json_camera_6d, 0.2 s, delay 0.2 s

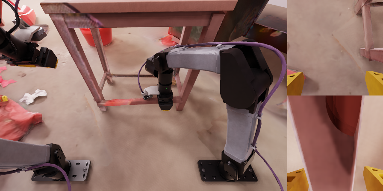R 96 40 618, 5 73 68, -2 -68 73, 60. L -352 -110 447, 7 23 97, 99 6 -9, 70. Camera 563, 0 -63 -77
{"right": {"position": [0.096, 0.040, 0.618], "rotation": [-0.998, 0.053, 0.018, -0.023, -0.680, 0.733], "gripper": 0.060}, "left": {"position": [-0.352, -0.110, 0.447], "rotation": [0.078, -0.972, 0.220, 0.994, 0.060, -0.086], "gripper": 0.070}}

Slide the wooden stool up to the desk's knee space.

{"right": {"position": [0.087, 0.018, 0.588], "rotation": [-0.994, -0.084, 0.070, 0.109, -0.805, 0.583], "gripper": 0.070}, "left": {"position": [-0.344, -0.113, 0.486], "rotation": [0.273, -0.951, 0.144, 0.932, 0.225, -0.282], "gripper": 0.070}}
